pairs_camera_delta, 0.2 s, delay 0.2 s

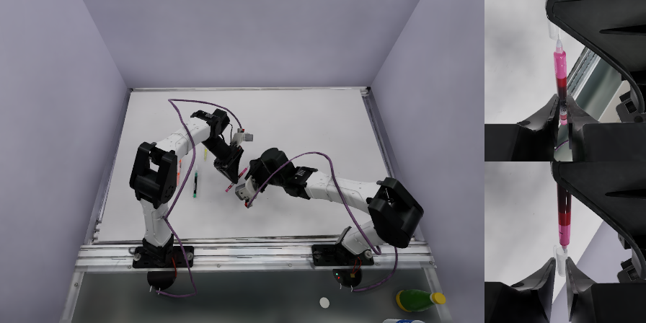R 37 12 948, -63 -7 78, -52 -70 -48, 13. L -24 60 922, 62 65 44, 53 7 -84, 9. Camera 951, 0 -49 -87

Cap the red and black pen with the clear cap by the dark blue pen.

R: position x=-10 y=+8 z=-6 rotation rx=+0.2 ry=-0.2 rz=+0.2 grip=-13 | L: position x=+0 y=+1 z=+0 rotation rx=-0.1 ry=-0.1 rz=+0.1 grip=-9
